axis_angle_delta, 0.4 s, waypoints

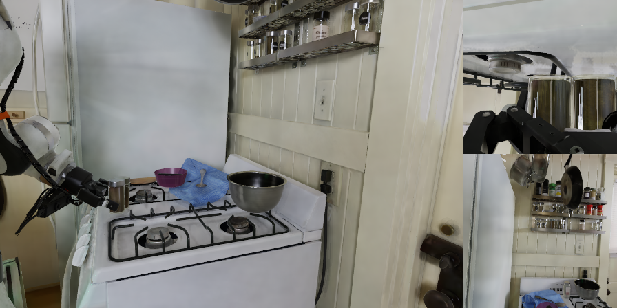R 336 136 63, 71 -54 -45, 58 81 -6, 85. Camera 74 -656 361, 63 75 -18, 77 -64 4

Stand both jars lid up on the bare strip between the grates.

position: 2.0 2.1 0.8; rotation: 0.34 -0.93 -0.16 3.8; gripper: 4.5
